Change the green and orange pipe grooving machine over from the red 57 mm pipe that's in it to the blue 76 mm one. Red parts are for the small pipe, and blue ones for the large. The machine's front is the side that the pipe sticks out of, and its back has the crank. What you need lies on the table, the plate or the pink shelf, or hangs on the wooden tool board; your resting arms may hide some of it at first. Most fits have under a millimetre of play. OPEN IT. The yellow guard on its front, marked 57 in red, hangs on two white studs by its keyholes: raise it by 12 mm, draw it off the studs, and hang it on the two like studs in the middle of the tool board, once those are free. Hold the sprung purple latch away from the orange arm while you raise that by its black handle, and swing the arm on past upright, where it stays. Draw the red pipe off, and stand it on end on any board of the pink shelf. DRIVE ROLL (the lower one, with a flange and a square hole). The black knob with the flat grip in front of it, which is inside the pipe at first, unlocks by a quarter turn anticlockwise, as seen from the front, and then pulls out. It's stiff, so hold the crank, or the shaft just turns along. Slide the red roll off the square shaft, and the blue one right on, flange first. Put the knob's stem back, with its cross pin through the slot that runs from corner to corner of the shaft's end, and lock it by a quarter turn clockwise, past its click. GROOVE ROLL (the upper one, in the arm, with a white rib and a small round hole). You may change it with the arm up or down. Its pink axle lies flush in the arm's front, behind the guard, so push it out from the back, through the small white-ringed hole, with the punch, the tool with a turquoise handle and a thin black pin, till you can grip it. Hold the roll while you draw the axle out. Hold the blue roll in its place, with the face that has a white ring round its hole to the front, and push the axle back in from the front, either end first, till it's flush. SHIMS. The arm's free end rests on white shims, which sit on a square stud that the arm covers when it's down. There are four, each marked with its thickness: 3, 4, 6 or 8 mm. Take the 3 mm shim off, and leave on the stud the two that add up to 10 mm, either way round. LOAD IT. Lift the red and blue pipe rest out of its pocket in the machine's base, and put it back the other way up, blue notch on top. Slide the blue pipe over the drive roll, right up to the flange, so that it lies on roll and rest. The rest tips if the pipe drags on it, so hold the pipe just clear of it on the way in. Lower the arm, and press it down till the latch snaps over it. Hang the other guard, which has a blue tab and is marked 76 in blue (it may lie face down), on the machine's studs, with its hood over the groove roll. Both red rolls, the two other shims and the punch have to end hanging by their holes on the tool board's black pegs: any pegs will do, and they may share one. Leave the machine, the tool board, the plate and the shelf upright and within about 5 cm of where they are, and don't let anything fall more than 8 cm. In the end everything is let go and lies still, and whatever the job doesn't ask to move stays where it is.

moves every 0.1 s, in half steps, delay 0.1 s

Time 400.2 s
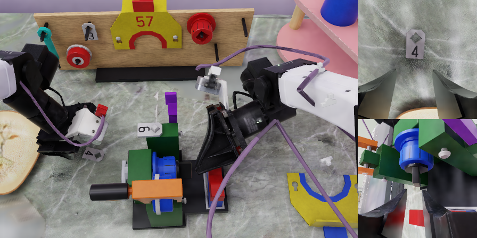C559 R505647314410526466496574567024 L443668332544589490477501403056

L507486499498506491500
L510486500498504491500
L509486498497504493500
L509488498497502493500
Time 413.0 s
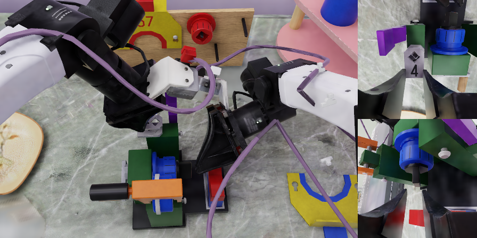C559 R505647314410526466496574567024 L484632327550587503504501400027

L498520494
L497520493
L497520493
L497518493
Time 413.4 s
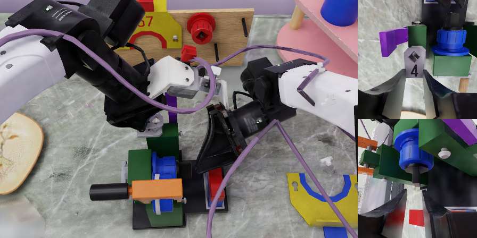C559 R505647314410526466496574567024 L484632327550587503504501400027

L497516493
L499508496
L500504497
hold
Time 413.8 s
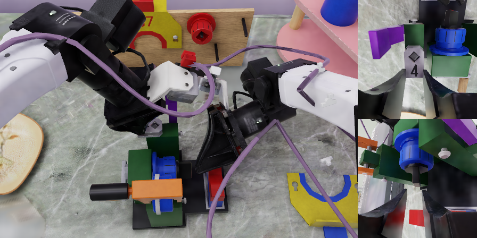C559 R505647314410526466496574567024 L484634326549587501504499400027

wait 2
L498504501
L497508503501498502490
L497510503
L497510503
L498508504
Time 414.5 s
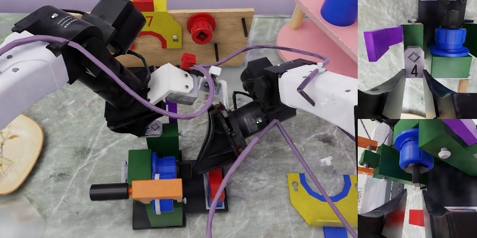C559 R505647314410526466496574567024 L484635326549587501504499400027

L497510503
L497510503
L497510503
L497510503
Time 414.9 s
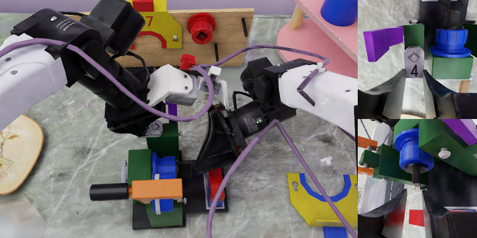C559 R505647314410526466496574567024 L484635326550587502504500400027

L497510503
L497510503
L497510503
L500500500500500500490
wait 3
R509494505505514493530 L500500500500500500530
R519490511513528487530 L500500500500500500530
R530478499519540482522 L500500500500500500525
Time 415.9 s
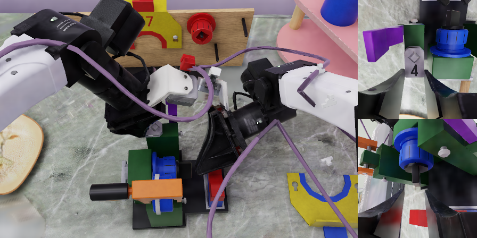C559 R506648313409526467498575566042 L484636326550587502504500400042

R532466498525546480500
R527470496525550480500 L487476493498500501500
R525480496523552481500 L472456487497500503500
R524492498521556481500 L455454492492484506500
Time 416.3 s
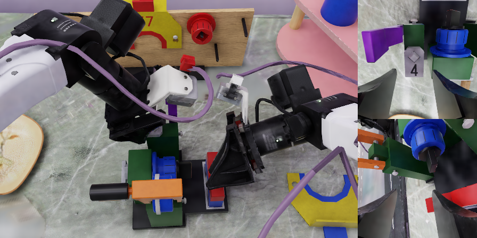C559 R511643306408536487516568572053 L483636326549587502504500400056

R525496503519558479500 L443454505491468508500
R526500507521560478500 L438472509488456510500
R525502508521560478500 L437490507484448513500
R526508507521562478500 L440500505483446514500
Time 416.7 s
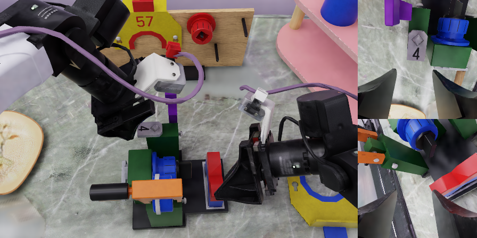C559 R516642303411544510537560571053 L478633326548588503514496401056

R529512510521562478500 L440504505480444514500
R531514516521564478500 L440508502480442514500
R532512520524566478500 L438512499480442514500
R531508526526568481500 L439514498480442514500
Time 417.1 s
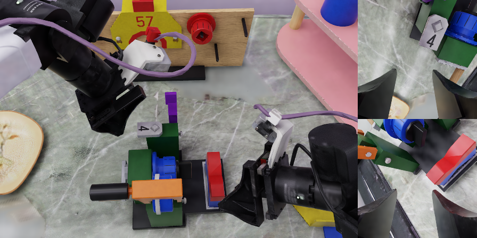C559 R519643299421551534558548566053 L472633329543590507538489408056

R533506528527570483500 L440512499480442514500
R531504532529572485500 L441508504483442514500
R528504534530572486500 L441510504484442513500
R523500535530572489500 L442514501482442512500
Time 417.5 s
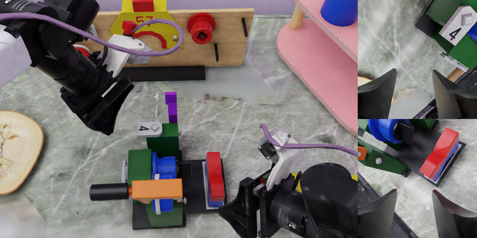C559 R520644296437552558577533555053 L464636330536593510563483424056

R519492536533574494500 L440518499482442512500
R515490534534572498500 L443516502484440513500
R514492530534572498500 L444518501484440513500
R513504528533570496500 L446518503486440511500
